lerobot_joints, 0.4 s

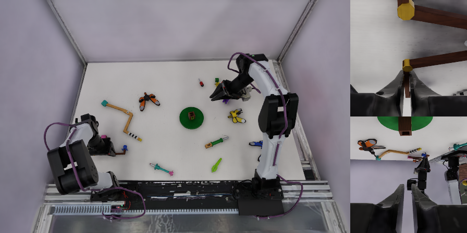R joints 6 122 110 -82 -36 83, 378 -137 165, -14 59 -80, -98 -21 1, 12. L joints 20 81 39 -51 -2 -71, 172 339 21, -8 1 -100, 100 1 -8, 7. Camera -150 17 968, 48 2 -88, -1 -100 -3
{"right_j1.pos": 5.6, "right_j2.pos": 122.4, "right_j3.pos": 109.9, "right_j4.pos": -82.3, "right_j5.pos": -36.4, "right_j6.pos": 83.0, "right_grip.pos": 14, "left_j1.pos": 20.0, "left_j2.pos": 80.9, "left_j3.pos": 38.5, "left_j4.pos": -51.1, "left_j5.pos": -2.2, "left_j6.pos": -70.6, "left_grip.pos": 8}

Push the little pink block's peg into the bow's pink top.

{"right_j1.pos": 5.6, "right_j2.pos": 122.4, "right_j3.pos": 109.9, "right_j4.pos": -82.3, "right_j5.pos": -36.4, "right_j6.pos": 83.0, "right_grip.pos": 14, "left_j1.pos": 19.7, "left_j2.pos": 80.8, "left_j3.pos": 37.3, "left_j4.pos": -48.9, "left_j5.pos": -2.4, "left_j6.pos": -70.0, "left_grip.pos": 0}
